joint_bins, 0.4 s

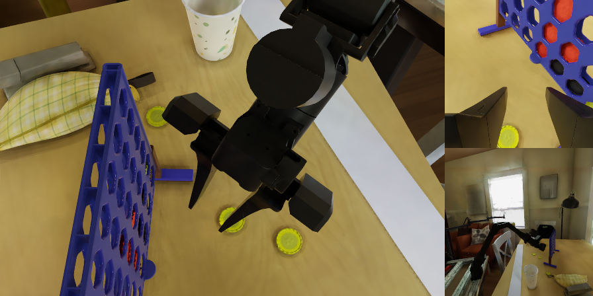R joints 13 123 80 3 7 -7, 556 105 96, 77 5 -64, 21 -96 18, 36. Camera 645 225 532, -30 -34 -89, -75 67 0

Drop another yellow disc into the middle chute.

125 139 135 86 109 150 108
